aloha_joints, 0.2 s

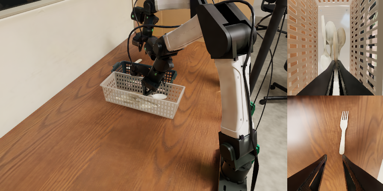R joints -10 139 129 -72 -8 -90, 502 -323 86, 16 11 -98, 97 -19 14, 39. L joints -41 113 78 -36 -14 -37, 359 8 55, 39 0 -92, -1 -100 -1, 8. Camera 120 633 540, 30 -74 -60, -93 -37 0
[-0.718, 1.975, 1.353, -0.624, -0.247, -0.642, 0.09, -0.174, 2.418, 2.257, -1.251, -0.131, -1.575, 0.43]

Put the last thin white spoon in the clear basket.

[-0.714, 1.971, 1.329, -0.614, -0.242, -0.659, 0.00, -0.183, 2.416, 2.269, -1.263, -0.158, -1.589, 0.43]
